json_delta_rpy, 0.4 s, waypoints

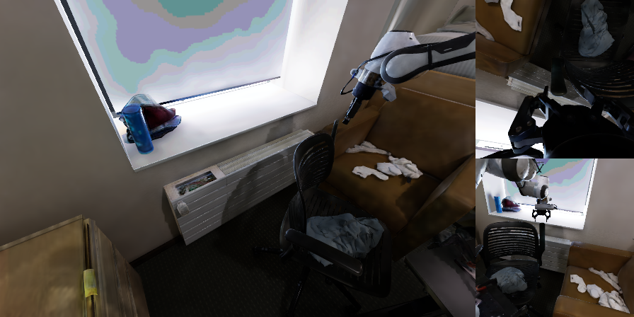R 694 255 143, 7 11 -99, -74 67 2, 88. Camera 25 890 570, 74 -15 -66, -18 -98 2

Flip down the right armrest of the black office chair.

{"arm": {"position": {"x": 30.0, "y": 14.1, "z": -10.6}, "rotation": {"roll": -1.1, "pitch": -0.5, "yaw": -0.7}}}
